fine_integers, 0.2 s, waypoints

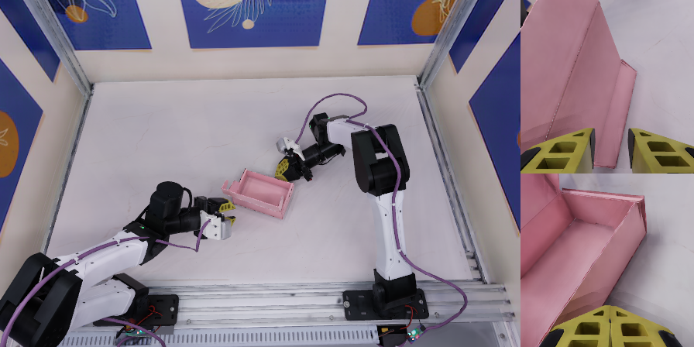R 367 -59 24, -27 85 -45, 95 17 -25, 0. L 211 70 109, 31 -85 -43, -77 3 -64, 25. Camera -178 -5 964, 51 0 -86, -2 -100 -1
36662,-5910,2412,-14640,-14909,-6054,0,21089,7037,10875,13378,-20785,15327,2529

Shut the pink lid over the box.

36694,-5993,2362,-14656,-14915,-6111,0,21724,6589,11427,13554,-20643,15582,2590
